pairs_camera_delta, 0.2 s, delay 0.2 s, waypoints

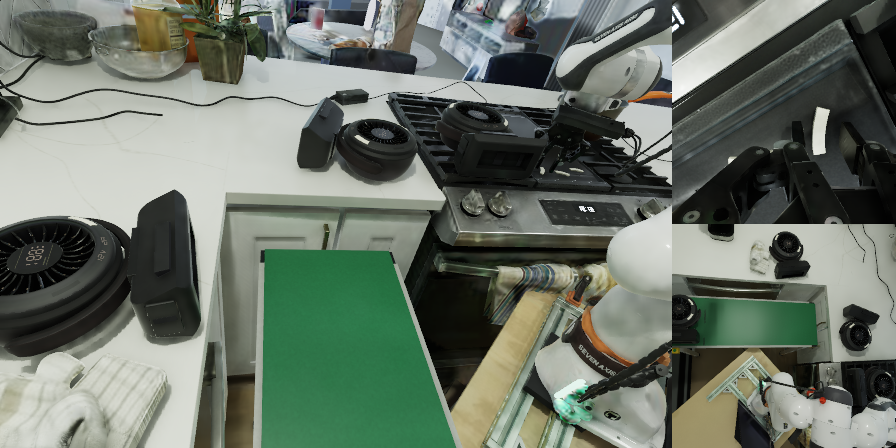R 569 -158 991, -15 76 63, -90 -38 23, 33. Camera 486, 15 -76 -63

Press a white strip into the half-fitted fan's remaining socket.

position x=+1 y=+4 z=+3 rotation rx=+0.0 ry=+1.0 rz=+0.3 grip=+1
